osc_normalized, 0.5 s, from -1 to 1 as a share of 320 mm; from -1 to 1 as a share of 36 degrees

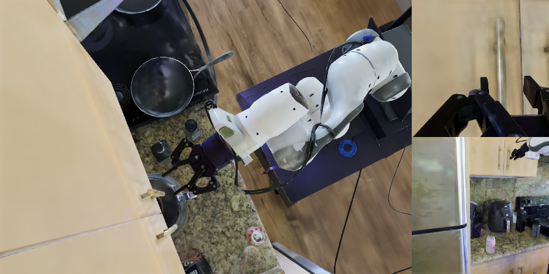R 591 44 666, 93 11 -35, -11 99 0, 45. Camera 540 116 1469, -8 -17 -98, -90 44 0

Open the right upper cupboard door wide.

[0.066, 0.007, 0.003, 0.003, -0.029, -0.003, -0.03]
